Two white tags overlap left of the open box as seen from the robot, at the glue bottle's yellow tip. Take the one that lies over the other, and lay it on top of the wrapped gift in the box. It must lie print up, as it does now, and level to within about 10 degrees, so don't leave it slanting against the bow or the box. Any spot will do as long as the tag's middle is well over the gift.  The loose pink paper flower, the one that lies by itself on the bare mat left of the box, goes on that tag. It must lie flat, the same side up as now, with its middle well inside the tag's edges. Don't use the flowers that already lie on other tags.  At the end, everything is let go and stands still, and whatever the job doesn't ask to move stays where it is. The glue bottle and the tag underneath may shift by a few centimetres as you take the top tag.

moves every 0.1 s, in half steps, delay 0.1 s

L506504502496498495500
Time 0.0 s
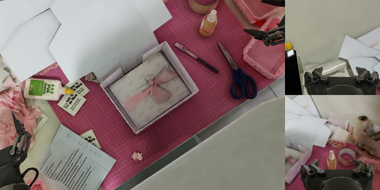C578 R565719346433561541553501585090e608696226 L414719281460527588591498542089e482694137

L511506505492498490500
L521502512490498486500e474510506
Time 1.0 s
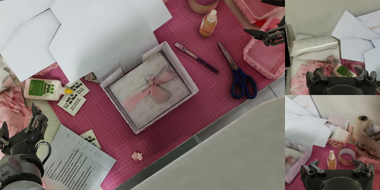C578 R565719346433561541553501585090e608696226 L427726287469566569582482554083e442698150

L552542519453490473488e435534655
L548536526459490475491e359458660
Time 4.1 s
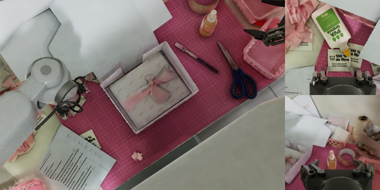C578 R565719346433561541553501585090e608696226 L453768297499600500556500583059e401671225

L502500501500500500494
L500500500500500500494
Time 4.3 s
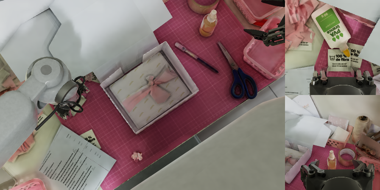C578 R565719346433561541553501585090e608696226 L453768297499600501556500583059e401671225

L500500500500500500504
hold
L505498493
L509494487
L520492468
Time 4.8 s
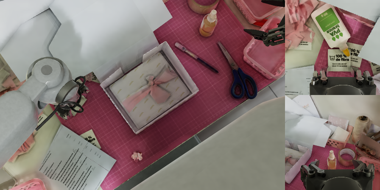C578 R565719346433561541553501585090e608696226 L454767297499600501556500583059e401671225

L530492453
L528464459498508499500
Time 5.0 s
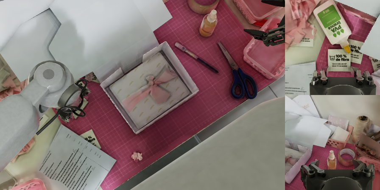C578 R565719346433561541553501585090e608696226 L456766293499600501556500583059e400671223

L517434475498514499500
L511408498503516499500
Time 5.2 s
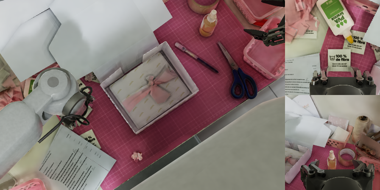C578 R565719346433561541553501585090e608696226 L458761289499600499560501580059e399669222

L518400505503518499500e481444524
L552428523503520499500e505460557
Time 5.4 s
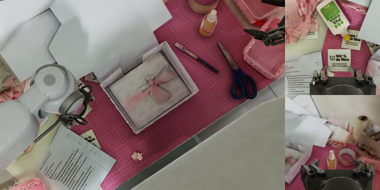C578 R565719346433561541553501585090e608696226 L460754289500600500563500578059e398666224

L577460540502522501500
L603488541500522500500
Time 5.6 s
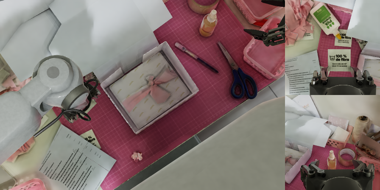C578 R565719346433561541553501585090e608696226 L469746293500600501570500571059e400663232

L603498551499518502500
L600508549499518502500
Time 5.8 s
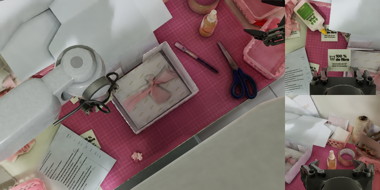C578 R565719346433561541553501585090e608696226 L480746298500600501575500566059e407664241

L589516547500518500500e572500579
L556544528500510500500e552506548
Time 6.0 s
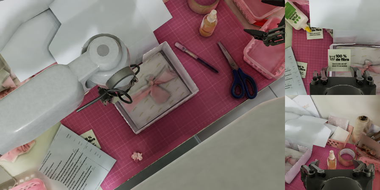C578 R565719346433561541553501585090e608696226 L487746302500600501578499562059e413665248

L529566518
L505566503
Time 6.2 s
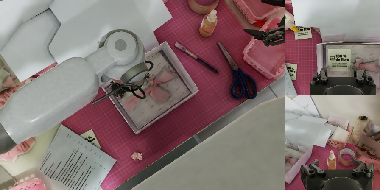C578 R565719346433561541553501585090e608696226 L493753306500600502580499560059e418666252

L502554497
L498534499
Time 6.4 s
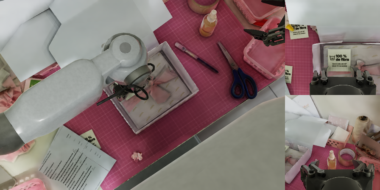C578 R565719346433561541553501585090e608696226 L493758306500600501580499560059e420668252

L501520496
L501508498
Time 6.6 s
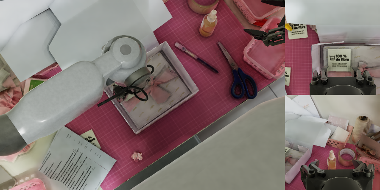C578 R565719346433561541553501585090e608696226 L493760305500600501580500560058e420669252

L501504498
hold
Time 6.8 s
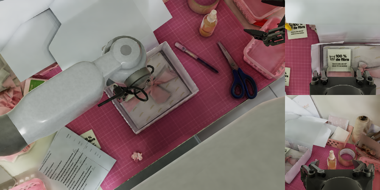C578 R565719346433561541553501585090e608696226 L493760305500600501580500560058e420669252

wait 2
L500502500500502500514
L500500500500502500510
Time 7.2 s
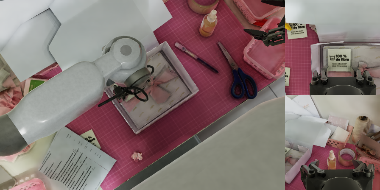C578 R565719346433561541553501585090e608696226 L493761305500600501580500560061e420669252

L500498500500500500506
L500494500
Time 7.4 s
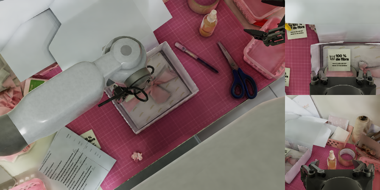C578 R565719346433561541553501585090e608696226 L493761305500600501580500560068e420669252

L500472500
L500452500
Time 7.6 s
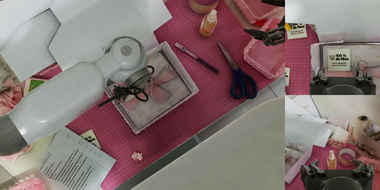C578 R565719346433561541553501585090e608696226 L493759304500600500580500560068e420668252

L500432490
L500424471
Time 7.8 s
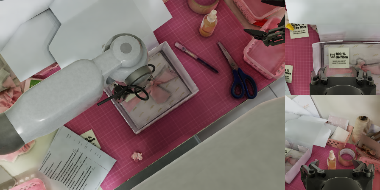C578 R565719346433561541553501585090e608696226 L493753304500600500580500560068e418666252

L504446430500500500494
L508474399502498501494
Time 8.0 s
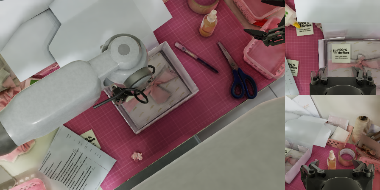C578 R565719346433561541553501585090e608696226 L494747299500600501579500561066e415665250

L509494373500498500488
L512498365498500499488e463492465
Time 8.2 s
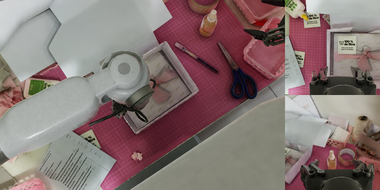C578 R565719346433561541553501585090e608696226 L494746290499600501578500562062e413665247

L510504371498500499488e469488471
L508508382500500500488
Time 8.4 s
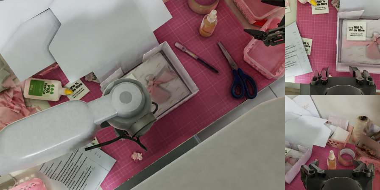C578 R565719346433561541553501585090e608696226 L495747277499600501577500563053e409665244

L506536414500498500490
L506560441498500499494
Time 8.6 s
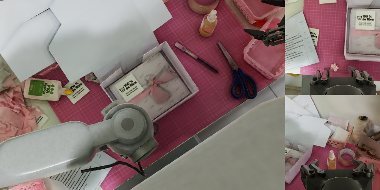C578 R565719346433561541553501585090e608696226 L496750265499600502577499564044e407666240

L500554471e501500503
L498540489e501488513
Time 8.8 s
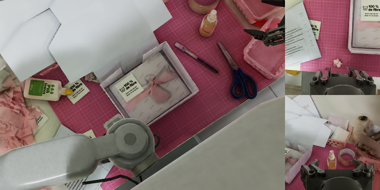C578 R565719346433561541553501585090e608696226 L497754262500600501577500564042e407667240

L494518505
L494506501
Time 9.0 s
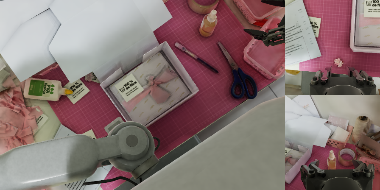C578 R565719346433561541553501585090e608696226 L496758261499600501577500564042e408666241

hold
hold
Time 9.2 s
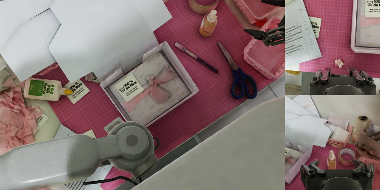C578 R565719346433561541553501585090e608696226 L496758261499600501577500564042e408666241

L499518502
L502538501
L501546498
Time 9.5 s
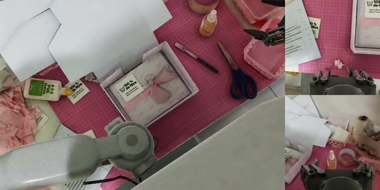C578 R565719346433561541553501585090e608696226 L496761262499600501577500564042e408667241

L502542497
L500528500
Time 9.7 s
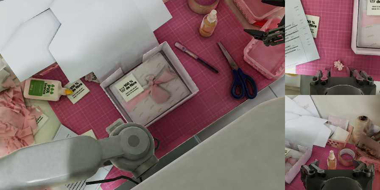C578 R565719346433561541553501585090e608696226 L497764262499600501577500564042e409669240

L499518497
L500508500500498500494
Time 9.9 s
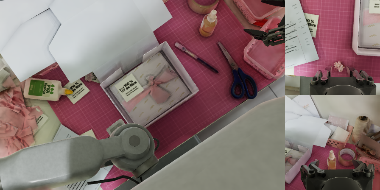C578 R565719346433561541553501585090e608696226 L496767262499600501577500564042e410670240

L501506498500498500494
L500502500500500500488e500492507
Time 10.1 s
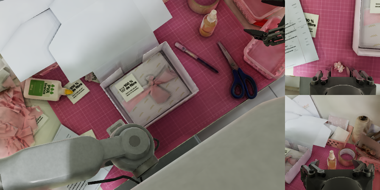C578 R565719346433561541553501585090e608696226 L496768262499600501576500565038e410670240

L500502500498500499488e500490507
L499500502500500500488
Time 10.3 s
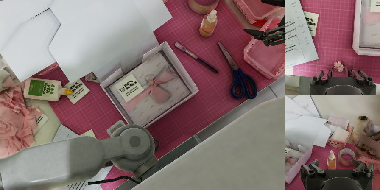C578 R565719346433561541553501585090e608696226 L497768261500600500576500565030e410670241

L499500502500500500491
L498500499500500500493
